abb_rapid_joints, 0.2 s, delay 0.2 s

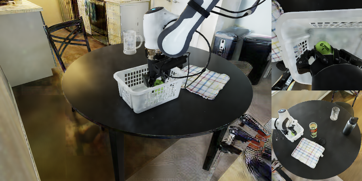R joints 14 29 4 -121 -16 146 39, 538 155 29, -2 -14 -99, 12 98 -14, 61. Camera 78 645 461, 65 -51 -56, -61 -79 0
MoveAbsJ [13.8,29.1,4.1,-120.9,-15.9,145.7,38.7], vmax, fine, tool0;
g_MoveTo 61.4;

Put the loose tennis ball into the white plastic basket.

MoveAbsJ [13.8,29.1,4.1,-121.1,-15.9,145.9,38.7], vmax, fine, tool0;
g_MoveTo 75.3;
